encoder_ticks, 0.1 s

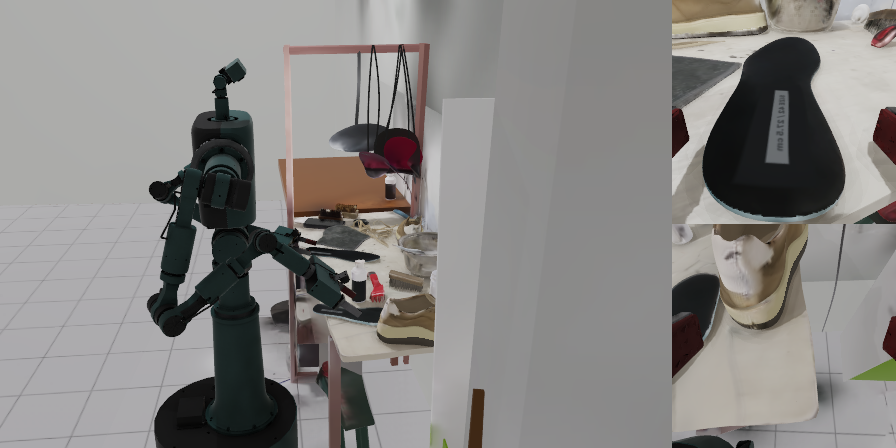R joints 75 -83 68 140 -18 -76 -158, 318 -418 140, 77 0 -64, -2 -100 -3, 86. L joints -29 -101 115 -119 35 -14 -4, 272 246 26, 93 -32 -21, -32 -95 0, 86. Camera 79 -1766 855, 13 93 -34, 99 -14 0
2899,1104,2821,3636,1846,1186,251,86,1724,898,3358,694,2446,1890,2000,86

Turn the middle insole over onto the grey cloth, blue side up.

2890,1102,2822,3635,1842,1195,251,86,1700,886,3355,713,2443,1899,2002,86
